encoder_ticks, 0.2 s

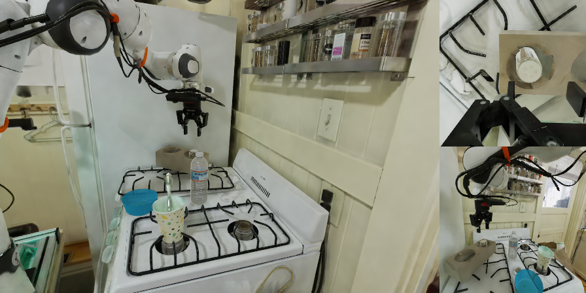R joints 5 26 31 -89 -14 112 -3, 589 339 244, 2 -1 -100, -65 76 -2, 61. Camera 254 -528 482, 46 84 -30, 88 -46 5
2103,2340,2397,1032,1888,3325,2014,61

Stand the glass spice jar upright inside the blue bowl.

2106,2363,2397,1054,1888,3318,2011,60
